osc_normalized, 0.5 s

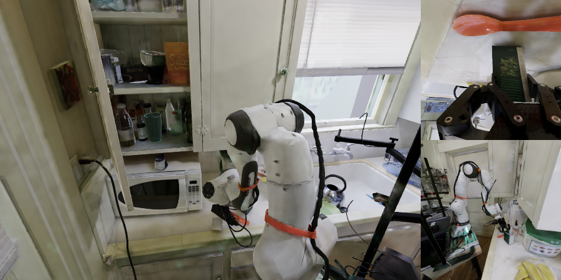R 347 -351 63, -10 -75 -65, 99 -12 -1, 48. Camera -63 431 824, 58 -71 -41, -77 -63 0

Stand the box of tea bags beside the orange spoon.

[-0.001, 0.022, 0.015, -0.007, -0.005, 0.002, -0.82]
